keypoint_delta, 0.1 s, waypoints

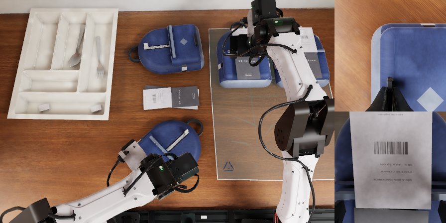R 248 792 478, -1 94 34, 100 0 2, 91. L -84 808 102, -29 91 31, 73 0 68, 6. Camera 896, -2 95 32, 100 2 0

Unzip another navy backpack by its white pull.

R492474484504500500495499502 L501500501494500494502500502
